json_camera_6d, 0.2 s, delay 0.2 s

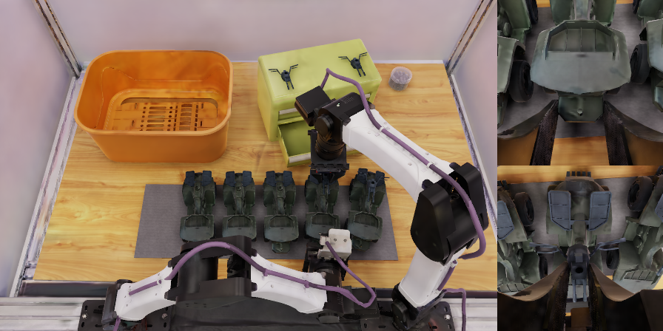R 176 24 952, 8 31 95, 100 2 -9, 17. L 170 187 967, 6 -68 73, 100 6 -3, 42. Camera 969, -1 -51 -86
{"right": {"position": [0.176, 0.024, 0.952], "rotation": [0.046, -0.952, 0.304, 0.996, 0.020, -0.088], "gripper": 0.017}, "left": {"position": [0.170, 0.187, 0.967], "rotation": [0.017, -0.734, -0.679, 0.998, 0.055, -0.035], "gripper": 0.042}}

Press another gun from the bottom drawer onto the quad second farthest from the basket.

{"right": {"position": [0.177, 0.031, 0.959], "rotation": [0.079, -0.949, 0.306, 0.992, 0.045, -0.116], "gripper": 0.000}, "left": {"position": [0.169, 0.187, 0.968], "rotation": [0.018, -0.734, -0.679, 0.998, 0.056, -0.034], "gripper": 0.029}}
